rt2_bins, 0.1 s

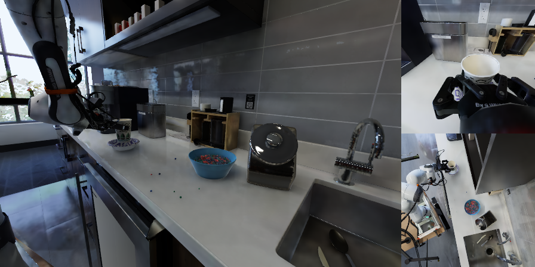R 533 285 262, 93 -16 -33, -17 -99 0, 78. Camera -8 -443 433, 86 45 -23, 47 -88 3

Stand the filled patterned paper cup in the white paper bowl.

0 128 128 123 128 128 128 27
